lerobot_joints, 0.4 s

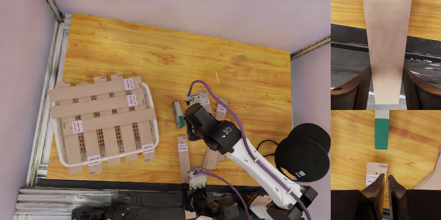R joints 40 116 98 -59 5 28, 315 -42 99, 23 7 -97, 21 -98 -2, 5. L joints -81 111 79 -58 -12 -85, 54 -44 48, 20 2 -98, 7 -100 -1, 43. Camera 302 198 827, 13 -19 -97, -2 -98 19
{"right_j1.pos": 40.0, "right_j2.pos": 115.7, "right_j3.pos": 97.9, "right_j4.pos": -59.3, "right_j5.pos": 5.2, "right_j6.pos": 27.5, "right_grip.pos": 5, "left_j1.pos": -81.4, "left_j2.pos": 111.0, "left_j3.pos": 79.2, "left_j4.pos": -58.1, "left_j5.pos": -12.3, "left_j6.pos": -85.0, "left_grip.pos": 50}

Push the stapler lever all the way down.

{"right_j1.pos": 41.4, "right_j2.pos": 116.5, "right_j3.pos": 97.3, "right_j4.pos": -57.3, "right_j5.pos": 6.5, "right_j6.pos": 28.7, "right_grip.pos": 5, "left_j1.pos": -81.0, "left_j2.pos": 113.2, "left_j3.pos": 78.7, "left_j4.pos": -55.6, "left_j5.pos": -14.0, "left_j6.pos": -85.1, "left_grip.pos": 0}
